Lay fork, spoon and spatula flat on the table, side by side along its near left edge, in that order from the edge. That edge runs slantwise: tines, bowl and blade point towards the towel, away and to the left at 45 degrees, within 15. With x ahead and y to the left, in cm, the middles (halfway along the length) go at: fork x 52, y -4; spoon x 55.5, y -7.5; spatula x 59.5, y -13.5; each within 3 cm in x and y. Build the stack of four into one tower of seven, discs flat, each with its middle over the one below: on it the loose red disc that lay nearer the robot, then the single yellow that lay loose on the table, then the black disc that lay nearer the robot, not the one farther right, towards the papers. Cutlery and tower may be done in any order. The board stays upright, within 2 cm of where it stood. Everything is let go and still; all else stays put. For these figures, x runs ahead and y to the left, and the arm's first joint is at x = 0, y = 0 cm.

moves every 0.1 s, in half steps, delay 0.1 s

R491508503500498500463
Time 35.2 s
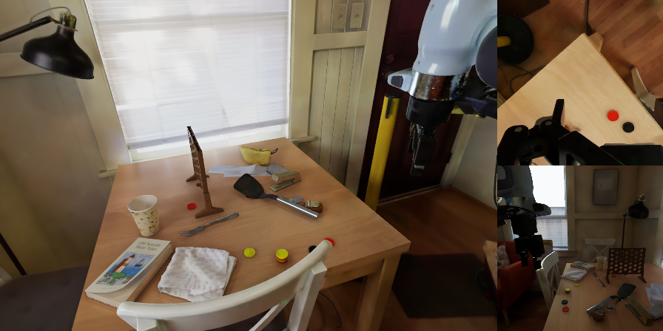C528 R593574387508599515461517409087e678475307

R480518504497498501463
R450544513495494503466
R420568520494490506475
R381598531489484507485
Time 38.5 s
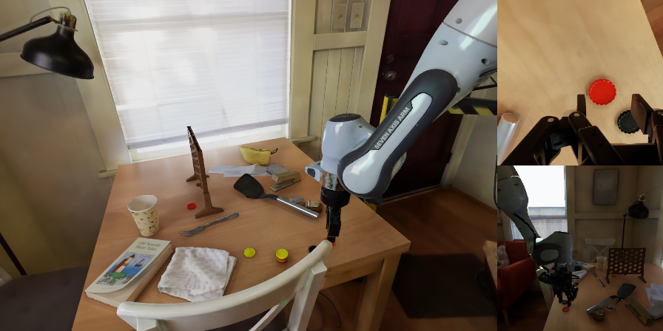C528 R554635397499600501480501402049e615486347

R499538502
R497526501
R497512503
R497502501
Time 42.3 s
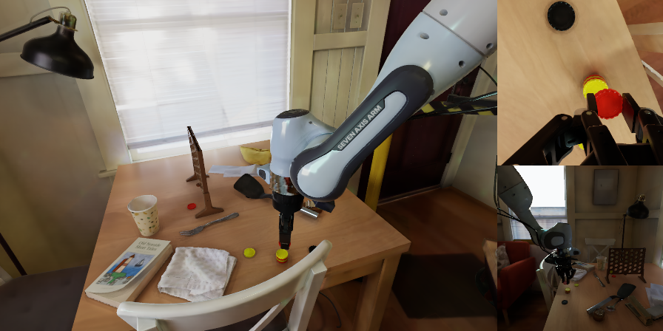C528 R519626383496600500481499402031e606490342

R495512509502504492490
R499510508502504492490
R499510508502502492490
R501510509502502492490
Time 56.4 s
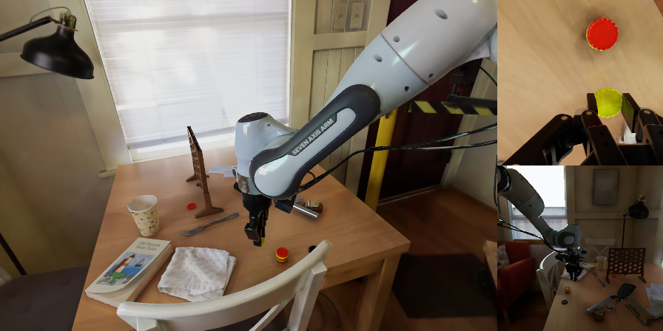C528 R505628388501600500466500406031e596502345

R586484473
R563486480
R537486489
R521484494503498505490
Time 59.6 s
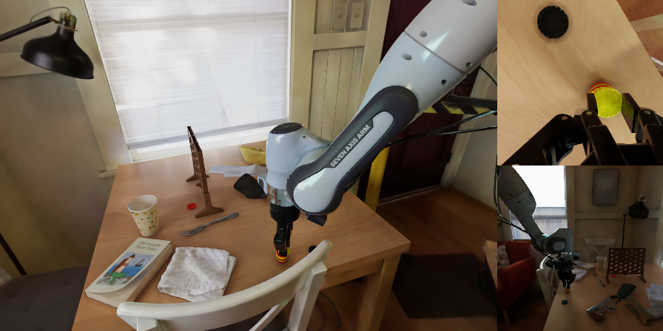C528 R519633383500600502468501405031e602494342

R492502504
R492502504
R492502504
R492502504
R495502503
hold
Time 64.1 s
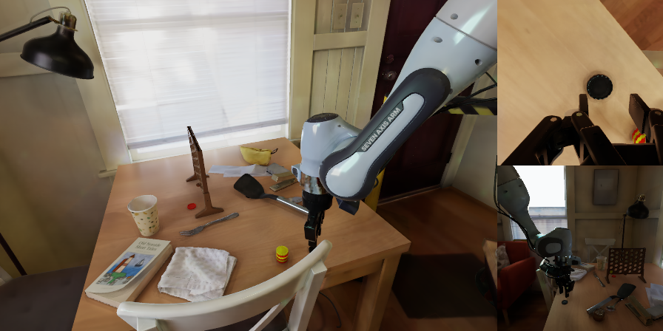C528 R541631390501600500455501411046e612487343

R504502499
R504500499
R504500499
R506500500
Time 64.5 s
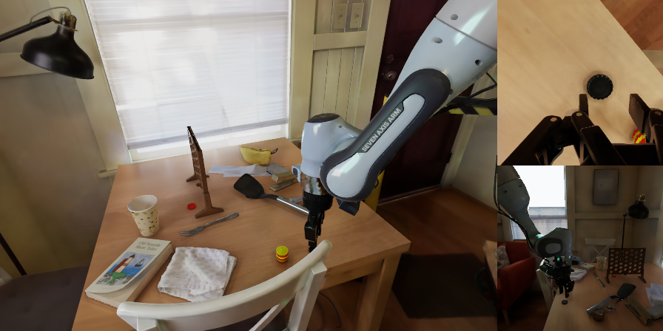C528 R541631390501600501455501411046e612487343

R505500497
R504498499
R503496499
R502494501
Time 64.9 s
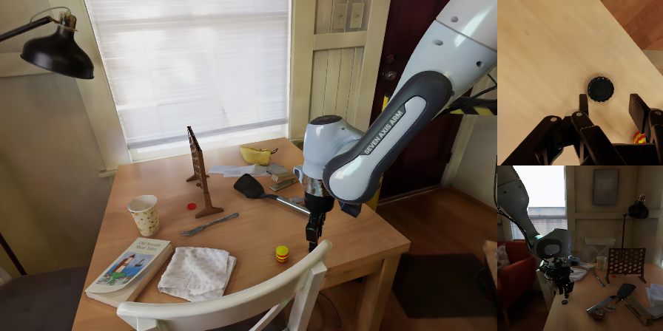C528 R542632390500600501455501411046e612487343

R500494500
hold
hold
hold
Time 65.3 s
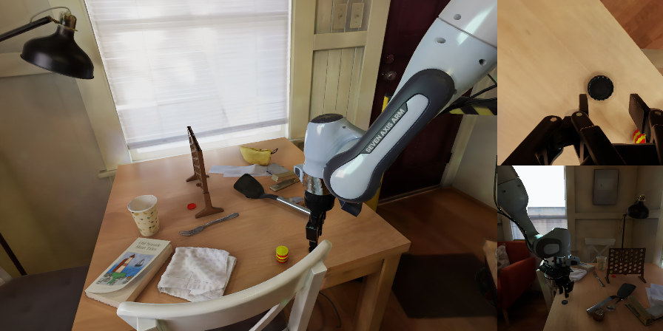C528 R541631390500600501455501411046e612486343

hold
R504508501
R506516502
R504532501
R501546503
R496554505
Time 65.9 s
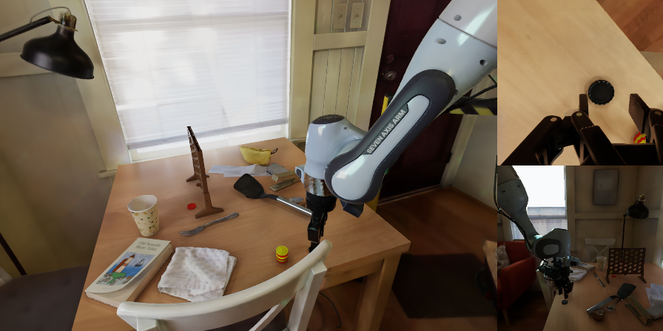C528 R543632389500600501455501411046e612486343

R494558504
R492552506
R490542505
R487528506
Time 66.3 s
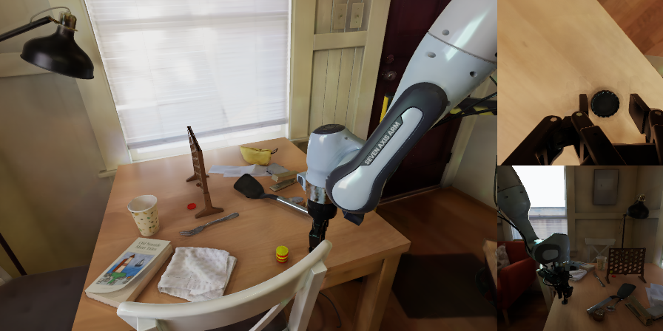C528 R544638389501600501455501411046e610488344

R486520506
R484516505
R483514507
R484514505
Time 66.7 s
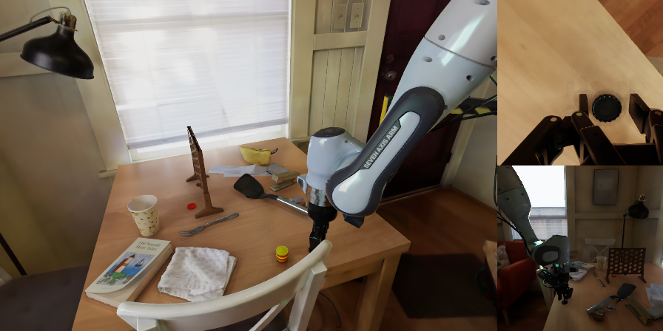C528 R544639389501600501455502411046e609489345

R486514506
R487512506
R492508506
R496504505
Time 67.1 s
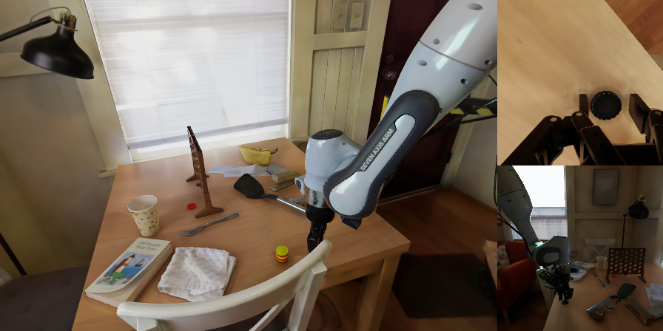C528 R543641390500600501455501411046e608491345

hold
hold
R501496496
R501496496
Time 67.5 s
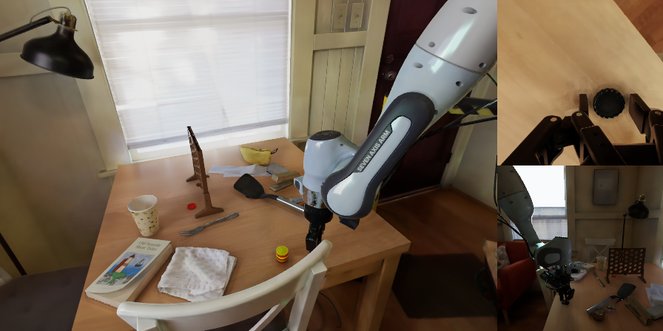C528 R542641390500600501455501411046e607491346

R501496496
R503496497
R503496499
R503496499
R503496499
R503496499500500500460
R503496499500500500460
R503496499500500500460
R503496499500500500467
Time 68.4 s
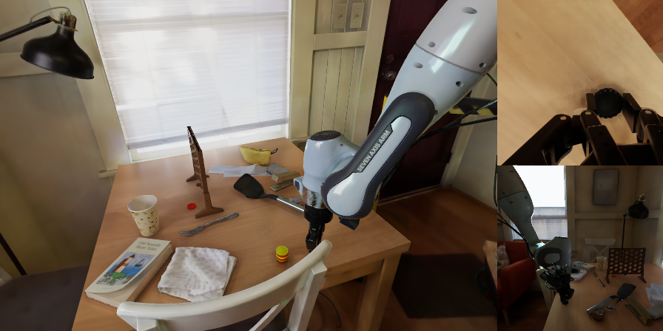C528 R542641390500600501455501410032e607491346

R503496497500500500469
R505498497500500500469
R505498497500500500469
R505500497
R505500497
hold
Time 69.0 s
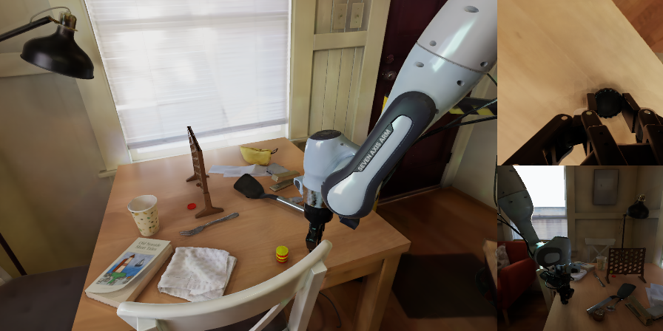C528 R542641390500600501455501411031e607491346

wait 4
R497500501
R497490501
R497482501
R494454500
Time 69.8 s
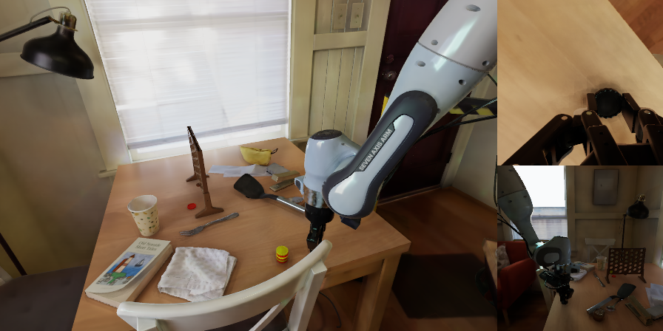C528 R542640390500600501455501411031e608490346

R490432497
R470416488
R452410480
R424428475
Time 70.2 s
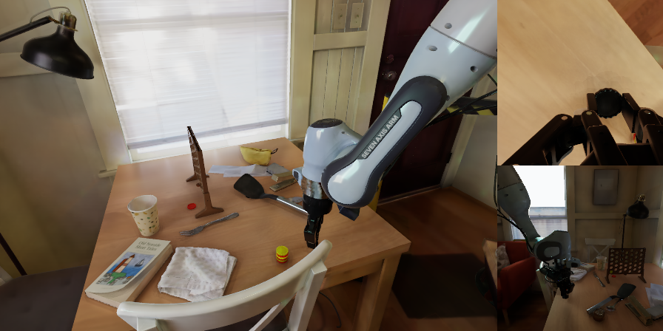C528 R539632390497600501456500410031e611488344

R401450474500502494490
R399478480500504494490
R404500486501504492490
R426516495501504492490
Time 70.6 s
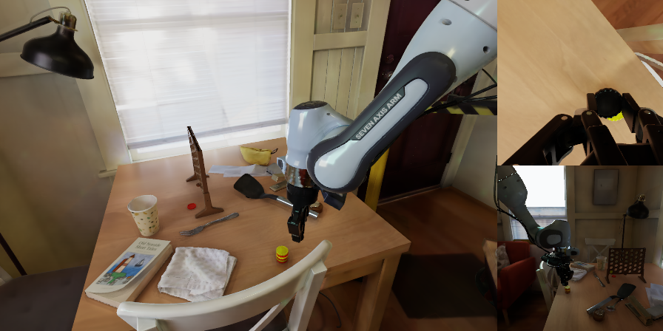C528 R527622384496600500456499410031e612486340

R442524502501502492490
R463524509502502492490
R477520512502502492490
R486516510502504492490
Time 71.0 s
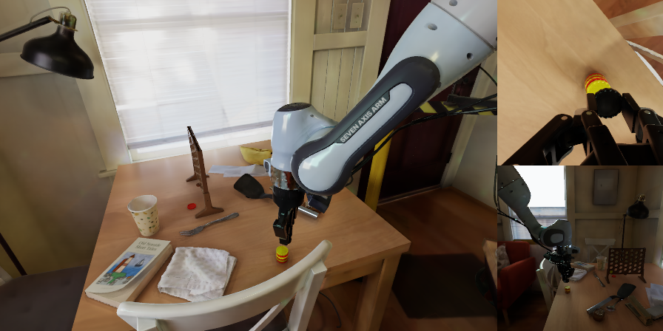C528 R520622383496600500456498410031e608488340

R489514509502504492490
R491512510502502492490
R491512508502502492490
R489512507502502494490
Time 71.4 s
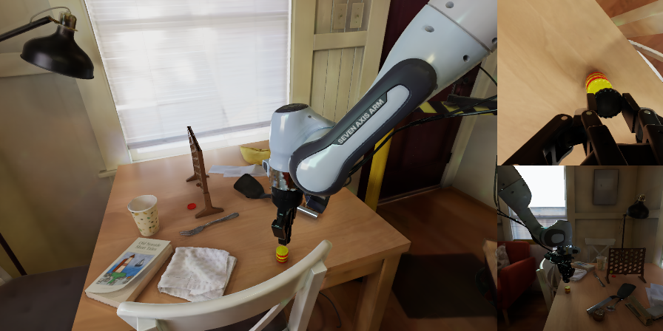C528 R519623383497600501456499410031e607489340

R492510506
R495508503
hold
hold
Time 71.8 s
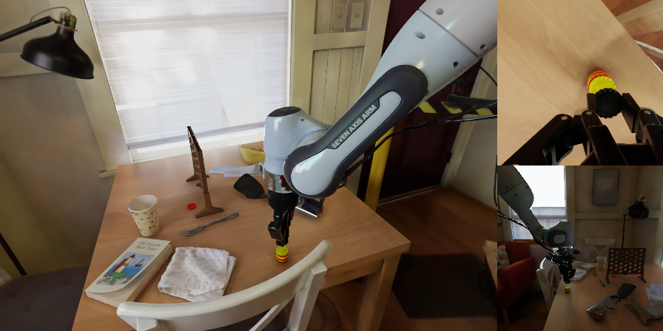C528 R518625384500600501455501411031e605491341

R503496499
R503494499
R503494499
R503496499
R504496499
R504496499
R504496499
R504496499
R505502497
R506510496
R506524496
R506538496
R503544497
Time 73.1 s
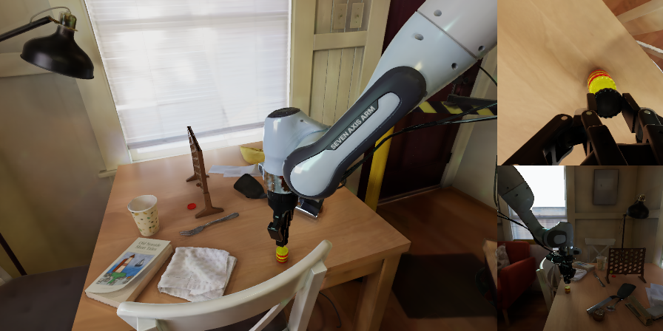C528 R518625384500600501455501411031e604492341

R500548500
R496542501
R491534501
R491526501
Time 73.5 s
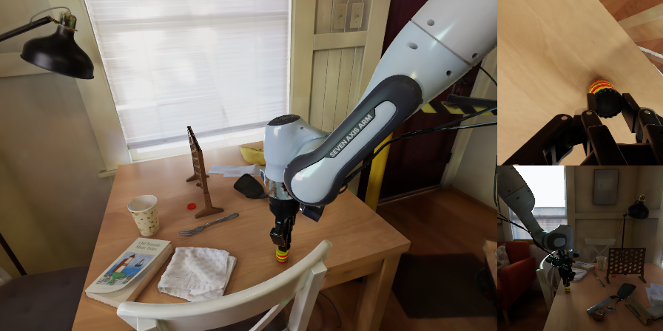C528 R520629384502600501455501411031e603493342

R489520503
R489516503
R489516503
R489516503
R489516503
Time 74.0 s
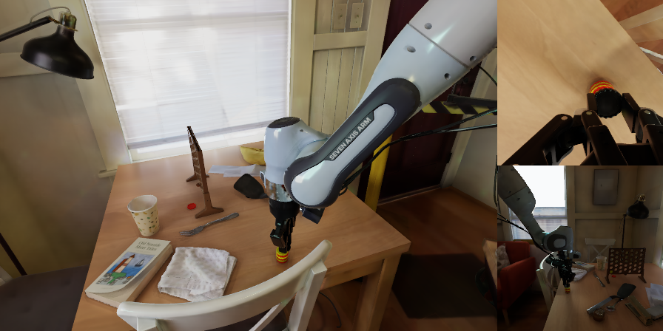C528 R520630384501600501455501411031e602493342

R491514501
R494512498
R496506499
hold
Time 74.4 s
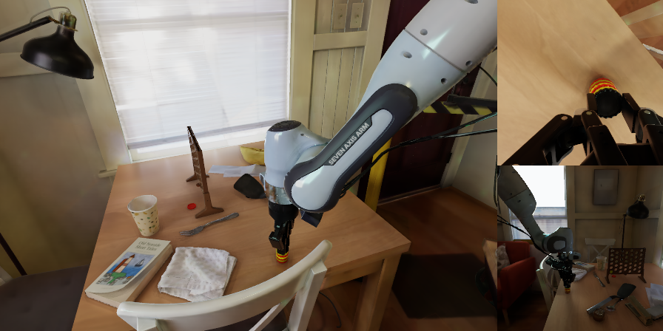C528 R518632384500600502455501411031e601494342

hold
hold
hold
R500498500498500499515
R500498500498500499515
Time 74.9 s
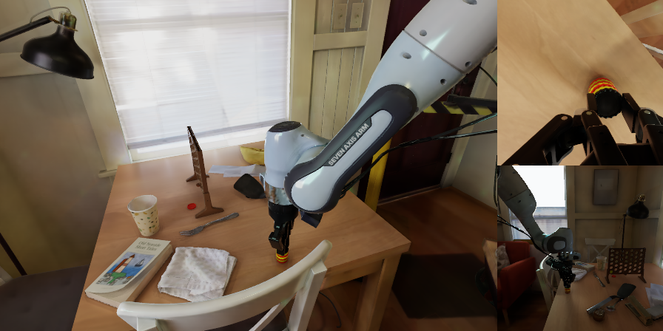C528 R518632384500600502455501411031e601494342

R500498500498500499515
R500498500498500499508
hold
hold
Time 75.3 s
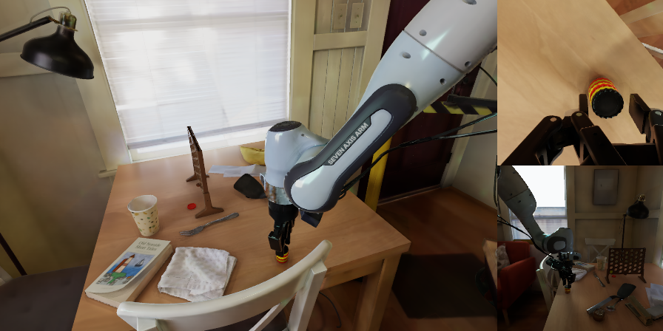C528 R518632384499600501454501411046e601494343

hold
hold
hold
hold
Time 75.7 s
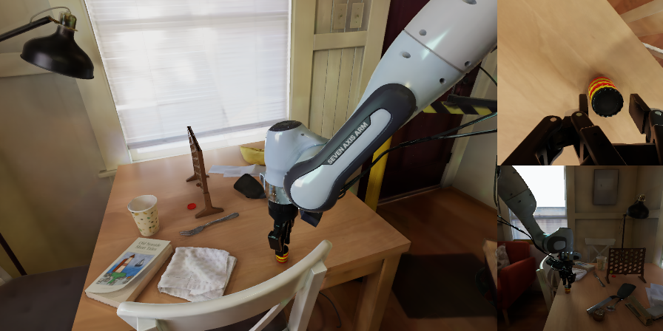C528 R518632384499600501455500411046e602494343

hold
hold
hold
R500490500
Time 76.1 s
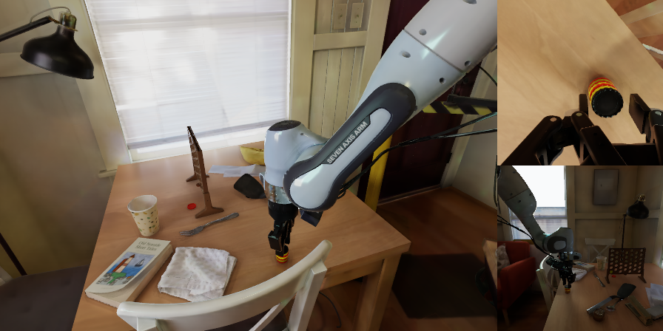C528 R518632384500600500455500411046e602494343

R500482500
R502466507
R504454514
R508456540502502501482
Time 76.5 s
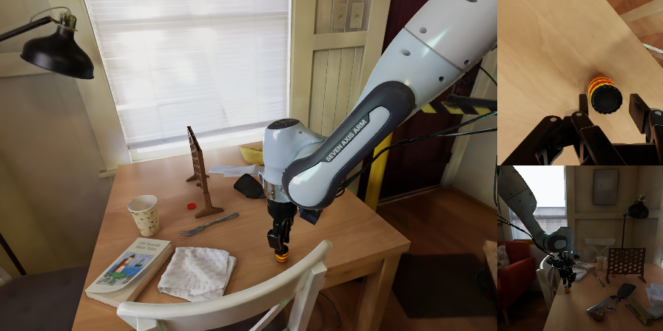C528 R518631384500600500455500411046e602494343

R511464562502504501482
R516478602502506501486
R517488629501508498495
R516496652501512498500
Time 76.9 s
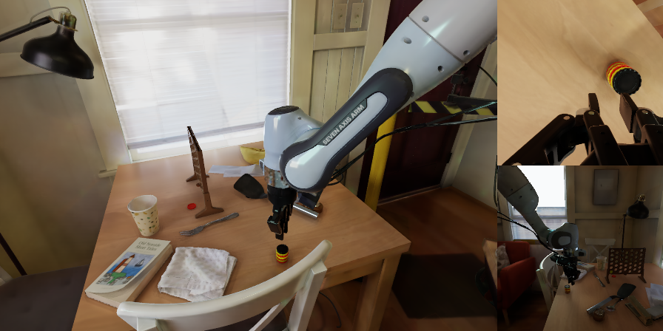C528 R519626393499600500453500412028e604494346

R509504667501514498500
R504510671503514499500
R500514670503514499500
R495514660503514499500
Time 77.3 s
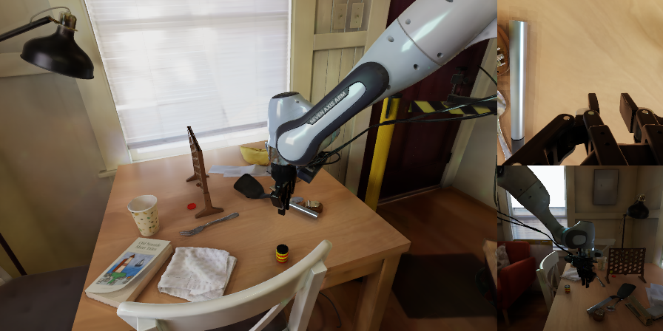C528 R523624417500600500447500415028e604499354

R492514649502512501500
R489514627502510501500
R488512608503508499500
R488512578503506499500
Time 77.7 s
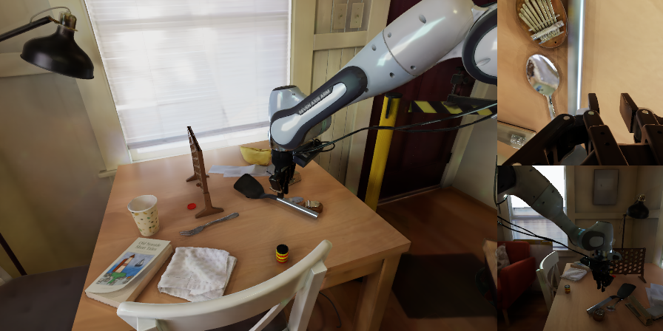C528 R524624438499600500441499419028e602507363

R486510556
R485508533
R488506519
R492504512
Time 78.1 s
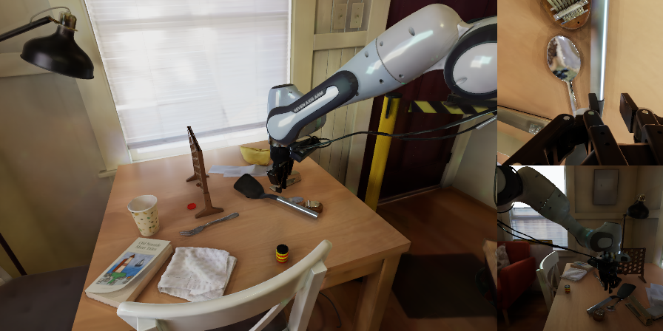C528 R523625446499600500440499420028e601513367

R495504509
R498504506
R499504504
hold
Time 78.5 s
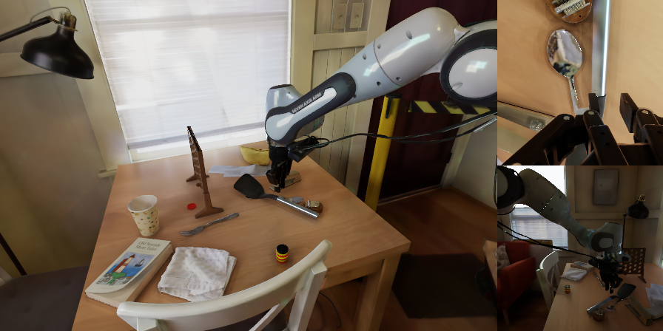C528 R523626447499600500440500420028e600514367

hold
hold
hold
hold
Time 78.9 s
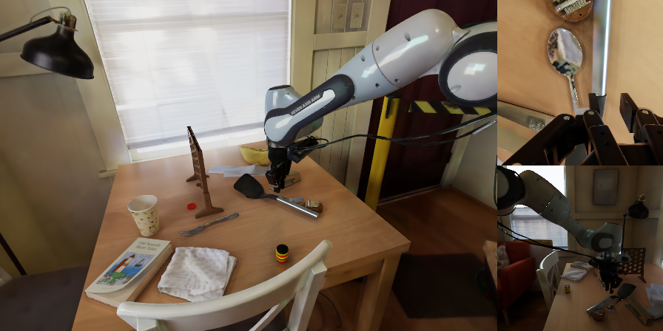C528 R522626447500600501440501420028e600515367

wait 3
R505508497
R507518498500504500500
R507538498
R507558498
R504564499
R501564504
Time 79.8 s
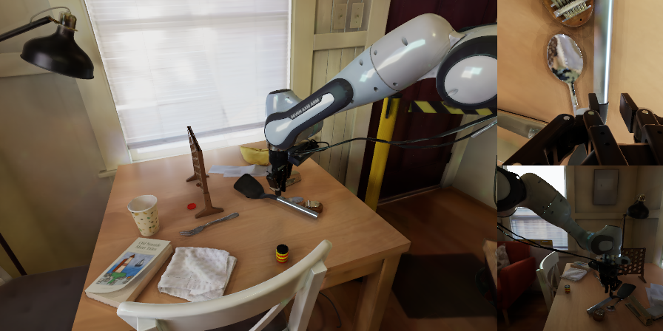C528 R523630446501600500439501420028e599517368

R498548506
R496534507
R493516508
R491506508
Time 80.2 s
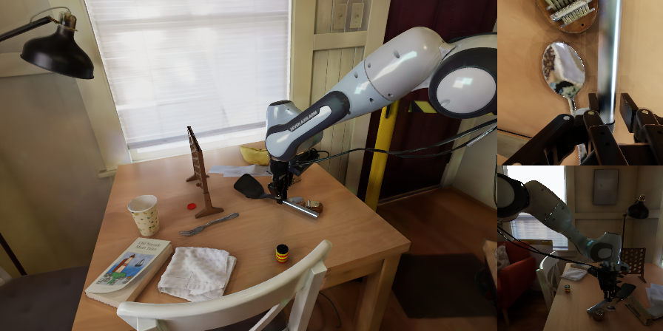C528 R524637446502600500439501421028e598520369

R491502508
R491502508
R491502508
R494504506
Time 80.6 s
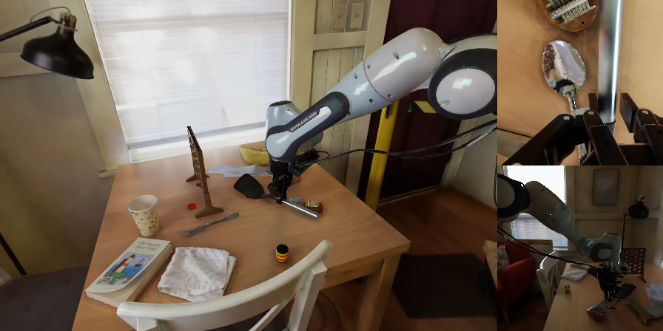C528 R524638447501600501439501421028e598520369

R497504503
R498504499
hold
hold
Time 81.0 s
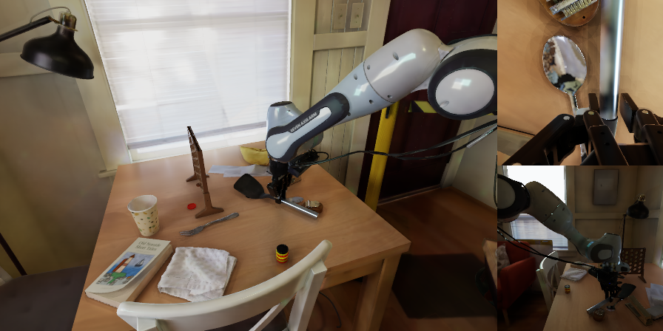C528 R523638447500600501439501421028e598520369

hold
hold
hold
hold
R502498501500498500472
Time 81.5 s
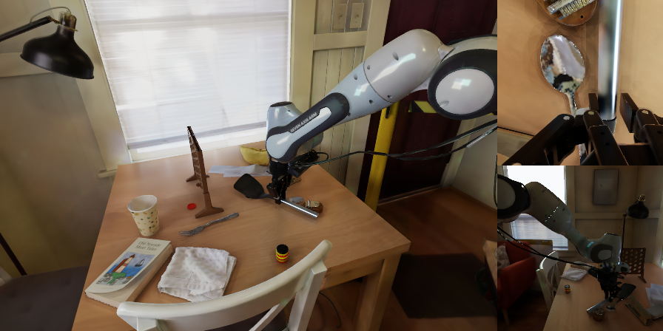C528 R523638447500600501439501421028e598521369

R502498501500498500472
R502498501500498500475
R502498501500498500481
R502498501500498500481
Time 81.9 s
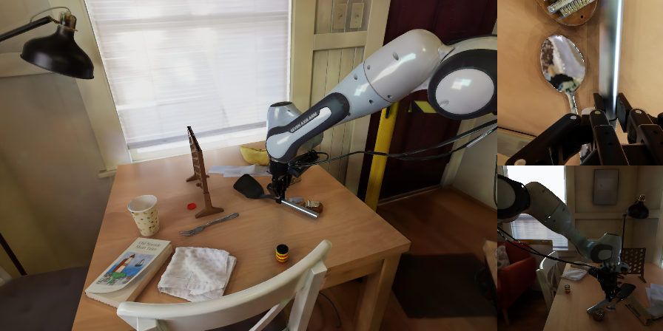C528 R523638447499600501439500421018e598521369

R502498501500498500481
hold
hold
hold
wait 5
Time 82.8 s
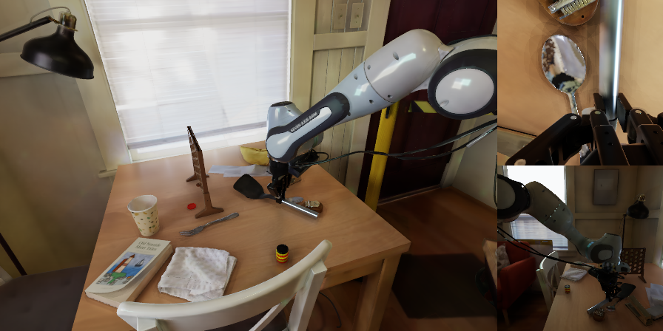C528 R523638447499600501439500421018e598520369

R503490499
R501480498
R504454493501498498490
R508428488499494497490
R521418467499478497490
R535418444497464497490
R556440411495442496490
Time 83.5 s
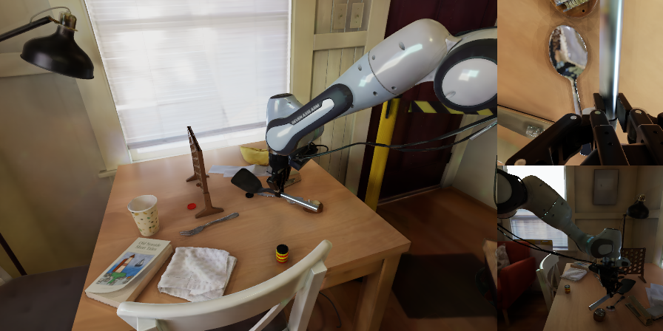C528 R523631448498600503444502417018e600516368

R572462387495428496490
R583480373497414497490
R591488368499408497490
R587496379500410500490
